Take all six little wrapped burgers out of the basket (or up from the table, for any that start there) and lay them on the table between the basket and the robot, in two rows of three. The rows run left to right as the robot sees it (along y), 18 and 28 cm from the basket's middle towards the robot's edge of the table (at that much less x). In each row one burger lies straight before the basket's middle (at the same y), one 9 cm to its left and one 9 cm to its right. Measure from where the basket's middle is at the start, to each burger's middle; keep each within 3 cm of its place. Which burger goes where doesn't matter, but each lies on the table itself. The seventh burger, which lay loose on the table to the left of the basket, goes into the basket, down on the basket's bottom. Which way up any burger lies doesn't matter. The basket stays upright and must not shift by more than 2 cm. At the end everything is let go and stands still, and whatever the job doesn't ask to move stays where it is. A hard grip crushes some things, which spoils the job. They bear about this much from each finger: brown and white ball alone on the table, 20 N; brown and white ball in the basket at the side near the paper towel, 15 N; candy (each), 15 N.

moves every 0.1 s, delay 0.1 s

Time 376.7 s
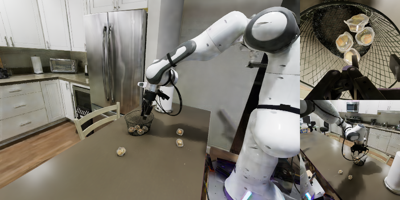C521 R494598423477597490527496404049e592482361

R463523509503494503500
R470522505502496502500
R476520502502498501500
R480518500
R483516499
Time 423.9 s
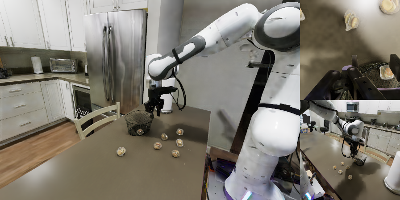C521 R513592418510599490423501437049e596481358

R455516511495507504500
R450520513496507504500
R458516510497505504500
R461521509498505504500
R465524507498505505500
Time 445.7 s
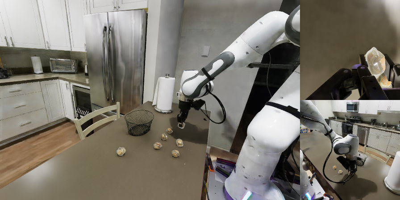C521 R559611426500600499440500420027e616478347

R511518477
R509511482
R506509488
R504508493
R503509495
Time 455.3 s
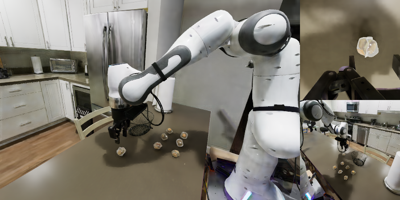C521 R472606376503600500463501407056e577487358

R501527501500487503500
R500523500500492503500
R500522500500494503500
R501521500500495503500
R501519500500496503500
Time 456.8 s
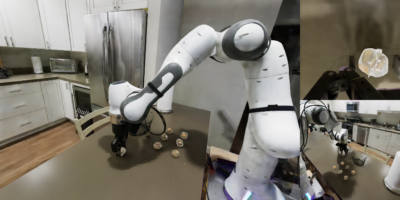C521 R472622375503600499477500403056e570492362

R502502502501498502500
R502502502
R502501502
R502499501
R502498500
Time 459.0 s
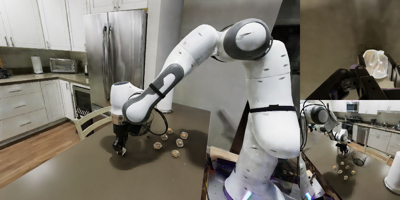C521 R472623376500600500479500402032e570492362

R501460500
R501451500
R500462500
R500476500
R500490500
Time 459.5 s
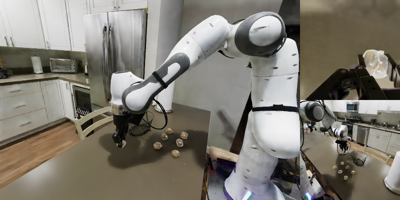C521 R472612376499600500479500402032e576488359

hold
hold
hold
R498501500
R497501500
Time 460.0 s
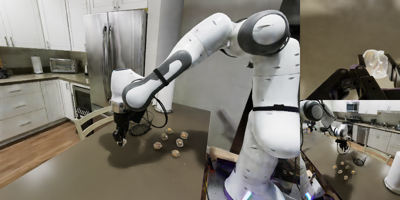C521 R473609376500600500479500402032e577487358

R496501500
R496501500
R497501500
R498501500
hold
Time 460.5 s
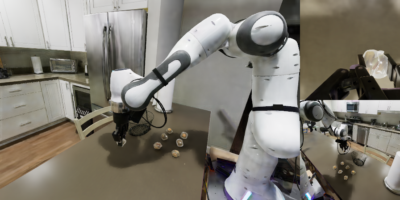C521 R472609376500600500479500402032e577488359

hold
hold
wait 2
R506481515
R510464531
R516450547
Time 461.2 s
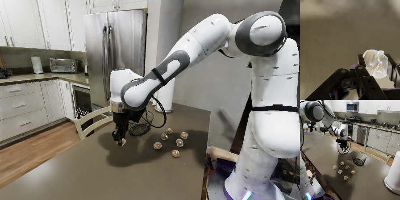C521 R472608377501600499479499402032e577487359

R520444557
R522454556
R521468550
R519480545
R514489531
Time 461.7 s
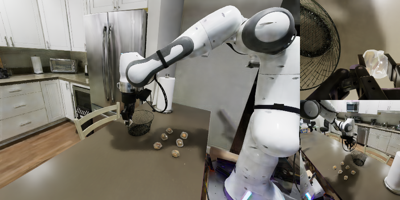C521 R478592398500600499479499402032e584485359

R513498531
R513504533
R514509539
R511509532
R509517532
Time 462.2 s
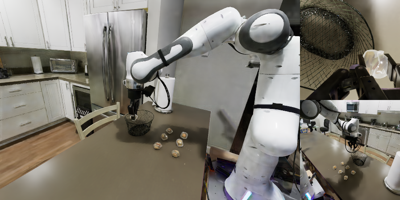C521 R483591409501600499479500402032e585484361

R506524531
R505530534
R502527529
R502531528
R502534527
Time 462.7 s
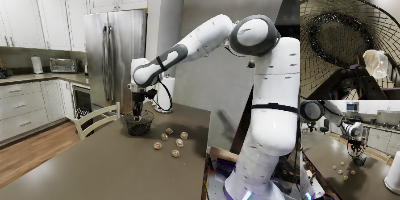C521 R488599420502600498479498402032e583486366

R502535526502500502500
R502532524503500502500
R501530519503500502500
R500526514503500502500
R499522510503499501500
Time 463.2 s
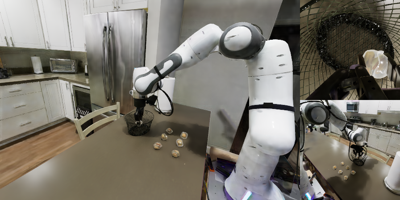C521 R490612427501600497478497403032e579490372

R500519509503499501500
R500516509504499501500
R500514509504500501500
R500512509504500501500
R500512509504500501500
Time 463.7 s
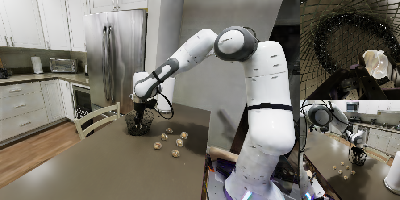C521 R490618428501600496478497402032e577493375

R500512509504499501500
R501510508504499501500
R500508508504499501500
R500505508504500501500
R500503507504500501500
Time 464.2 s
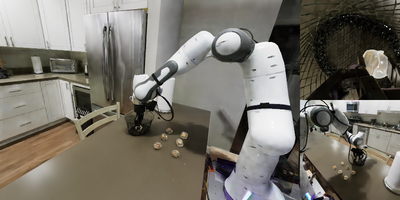C521 R490621429502600496478497402032e576494376

R500502507504500502500
R500502507504499502500
R501502505503500501500
R503502502
R502501499
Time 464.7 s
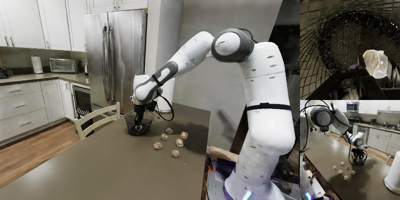C521 R490621431500600499479499402032e575494376

R501500498
R500499498
R500498498
R501498499
R501498500
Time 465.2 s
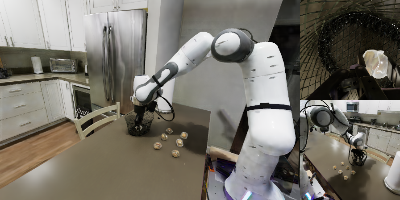C521 R490622431500600499479499402032e575494376

R501498500
R501498500
R501498499
R501498499
hold
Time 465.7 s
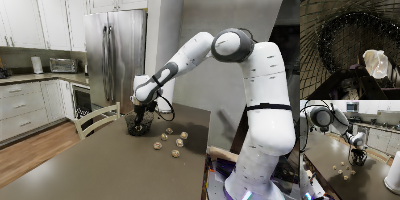C521 R490622431500600499478500402032e575494376

hold
hold
hold
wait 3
R500500500500500500516
R500500500500500500516
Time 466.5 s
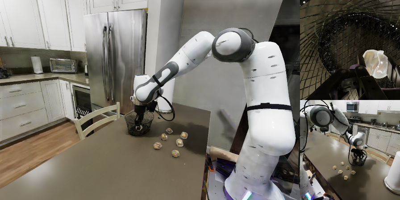C521 R490621431500600500478500402032e576493375

R500500500500500500512
hold
R500477500
R500455500
R500435500
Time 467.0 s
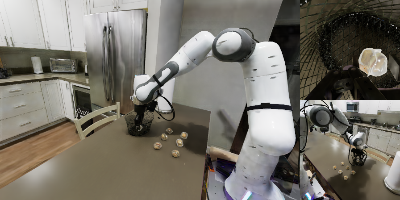C521 R490621431500600500478500402047e576493375

R500422499
R499419498
R499421496
R497447495
R496472495497499500500
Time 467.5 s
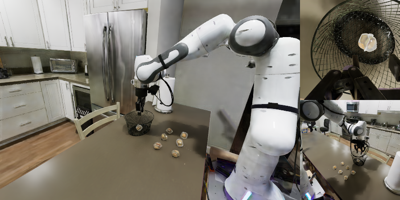C521 R491595432501600503478503403047e584486367

R495493495496499500500
R494503496496499500500
R493504497496499500500
R493504497496499500500
R493503498496499500500
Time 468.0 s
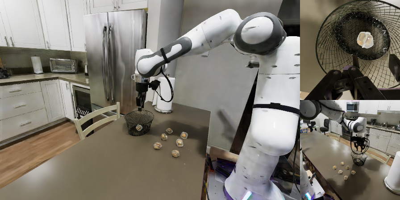C521 R492587431501600502477503403047e587485365

R494501500497498500500
R496500502
R498499502
R500499502
R501499501
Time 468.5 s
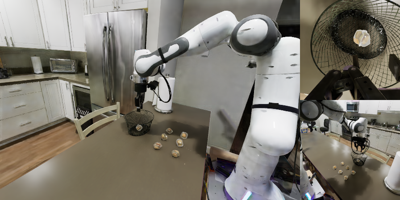C521 R490588430501600499478500402047e585486367

hold
hold
hold
hold
hold
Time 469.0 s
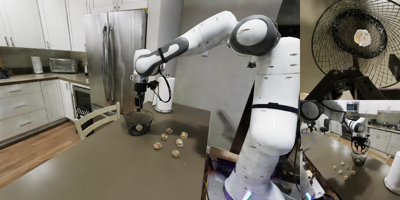C521 R490588431501600499479499402047e585486367

hold
hold
hold
hold
hold
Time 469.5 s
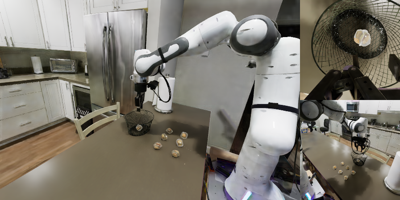C521 R490588431500600499479499402047e585486367

hold
hold
hold
hold
hold
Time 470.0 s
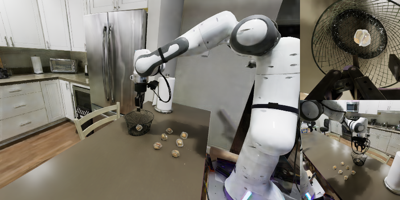C521 R490588431500600499479499402047e585486367

done
